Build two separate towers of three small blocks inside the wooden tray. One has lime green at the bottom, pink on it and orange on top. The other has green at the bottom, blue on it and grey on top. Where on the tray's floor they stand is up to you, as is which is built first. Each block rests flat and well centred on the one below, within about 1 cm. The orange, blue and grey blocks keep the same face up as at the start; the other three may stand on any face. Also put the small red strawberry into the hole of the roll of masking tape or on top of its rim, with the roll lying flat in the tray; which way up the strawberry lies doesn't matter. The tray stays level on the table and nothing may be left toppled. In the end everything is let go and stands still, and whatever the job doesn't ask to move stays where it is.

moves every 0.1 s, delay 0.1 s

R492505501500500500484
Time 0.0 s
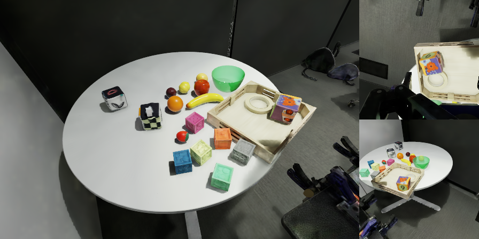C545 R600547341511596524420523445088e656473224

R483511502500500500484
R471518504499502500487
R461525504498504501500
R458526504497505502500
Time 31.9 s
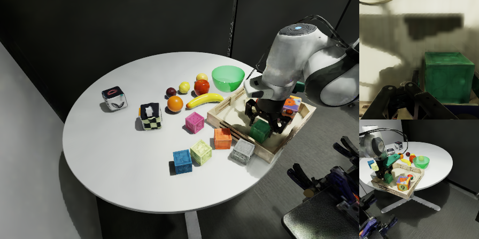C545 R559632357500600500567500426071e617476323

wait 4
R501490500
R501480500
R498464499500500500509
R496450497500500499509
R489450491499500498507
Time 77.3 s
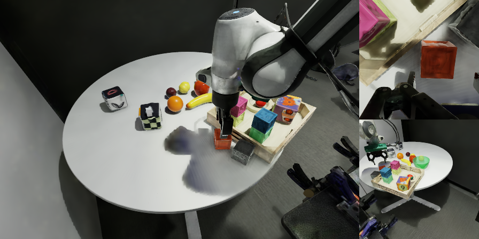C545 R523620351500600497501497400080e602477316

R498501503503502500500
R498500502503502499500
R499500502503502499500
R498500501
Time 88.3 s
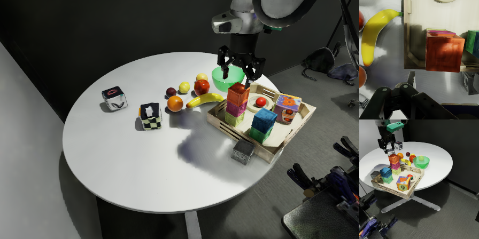C545 R536590373499600500569501428080e616466308

R515499452499497499500
R514505449499497499500
R513510448500497500500
R512513449501497501500
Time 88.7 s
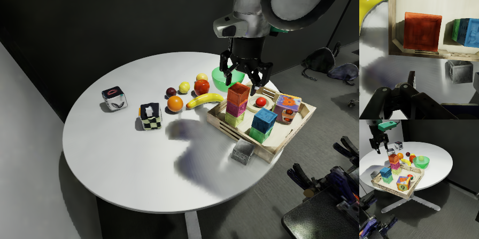C545 R537592360501600499572498431080e616463301

R512515451501497501500
R511522455501496501500
R511527459501496501500
R510531463501497501500
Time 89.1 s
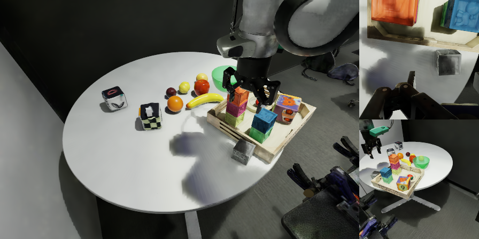C545 R538597349501600498576498435080e616461297

R509536471502497501500
R507538479
R505537485501499501500
R503534488
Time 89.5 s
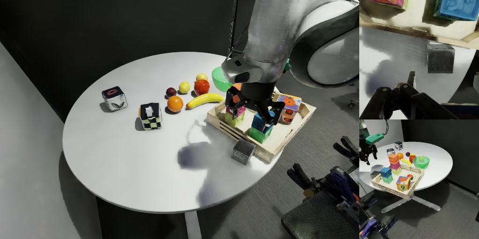C545 R539606341501600500580499439080e615462299

R502524492
R501520494
R501516495
R500514496
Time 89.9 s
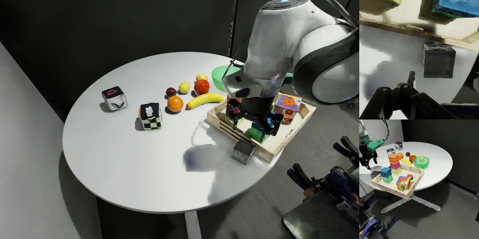C545 R540615339501600499581499441080e612466305

R499513496501502501500
R499512497
R499511497
R498511498
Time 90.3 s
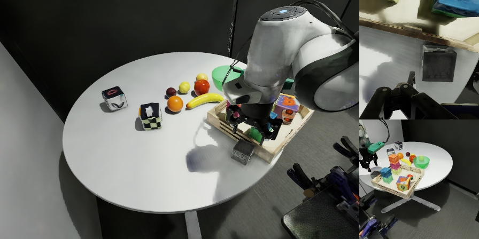C545 R541618338501600499581499441080e611467307

R498510498
R497507498
R497504498
R497502498
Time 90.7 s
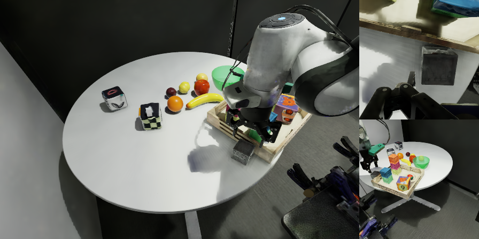C545 R541620338501600499581499441080e610468309

R497500499
R498500499
hold
hold
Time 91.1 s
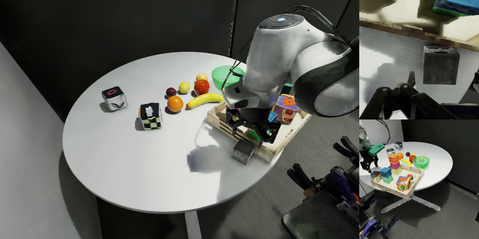C545 R540620338500600500580500440080e610469309

R501501498
R502501498
R502500498
R502500499
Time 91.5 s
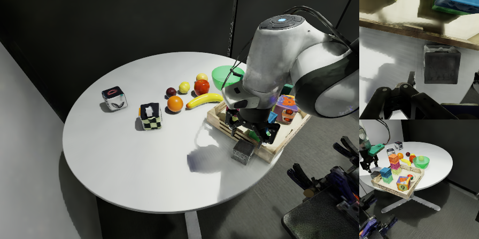C545 R540621338500600500579500439080e610469309

hold
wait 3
R501509501
R501517501
R501522500
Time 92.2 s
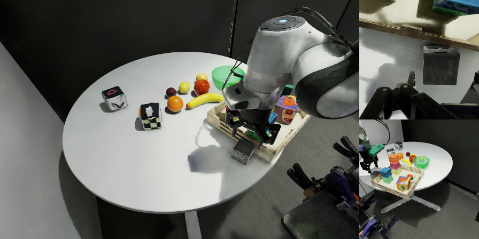C545 R540622338500600501580501440080e609470310

R499524499
R497522499
R495519501
R494516502
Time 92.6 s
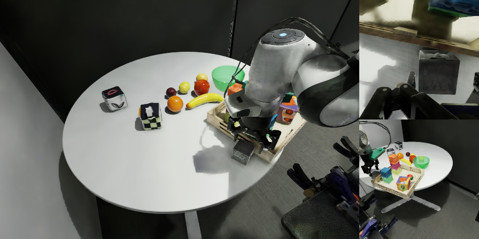C545 R542628337500600500580500440080e607472313

R493514503
R493513503
R494512503
R494511503
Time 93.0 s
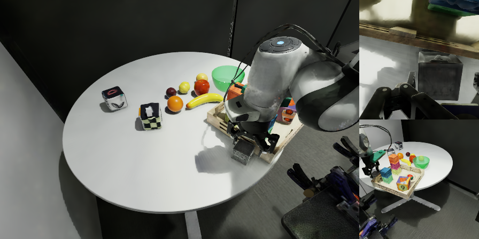C545 R542631337500600500580500440080e605474314

R494509503
R494506504
R494504504
R494503504
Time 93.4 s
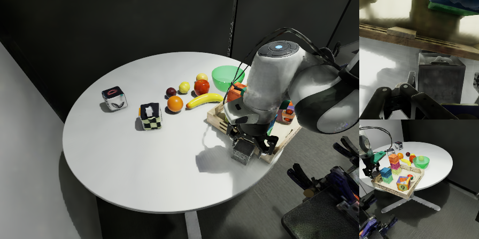C545 R542633337500600500580500440080e604475316

R495503503
R495503503
R496503502
R497502502
